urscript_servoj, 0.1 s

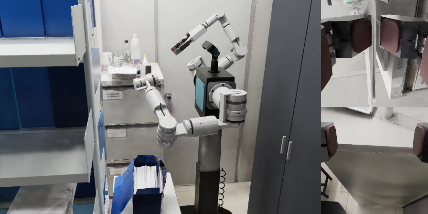R joints 149 77 67 84 -15 99 -27, 174 -513 760, 78 1 -63, 1 -100 0, 101. L joints 2 81 -24 -84 84 -34 -76, 461 -234 651, 18 -97 -17, 6 18 -98, 16. Camera 517 1777 1149, -10 -93 -34, -99 10 0
servoj([2.5973, 1.3422, 1.1621, 1.4579, -0.2540, 1.7227, -0.4638]) # right
rq_move(0) # right
servoj([0.0387, 1.4155, -0.4224, -1.4601, 1.4582, -0.5948, -1.3226]) # left
rq_move(214) # left

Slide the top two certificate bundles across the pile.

servoj([2.5982, 1.3464, 1.1653, 1.4607, -0.2504, 1.7233, -0.4600]) # right
servoj([0.0789, 1.4304, -0.4668, -1.4012, 1.3546, -0.6495, -1.1703]) # left
rq_move(216) # left
